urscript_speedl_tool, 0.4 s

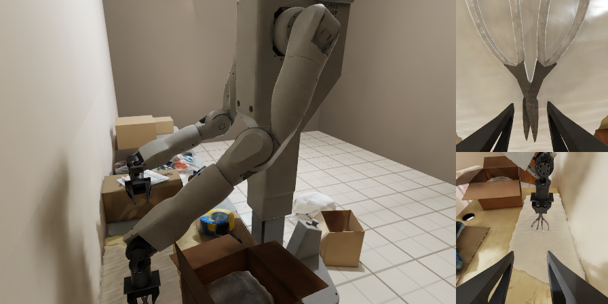R -342 550 948, 35 38 -86, -93 1 -37, 45. L -254 728 629, 1 100 -6, 95 1 33, 44. Base. Camera 745, 0 34 94, 100 0 0

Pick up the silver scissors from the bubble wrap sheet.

speedl(in_tool([0.000, 0.000, 0.000, 0.00, 0.00, 0.00]), a=5) # right
rq_move(124) # right
speedl(in_tool([0.001, -0.007, 0.004, -0.02, 0.00, 0.01]), a=5) # left
rq_move(132) # left
set_base([0.000, 0.000, 0.000])
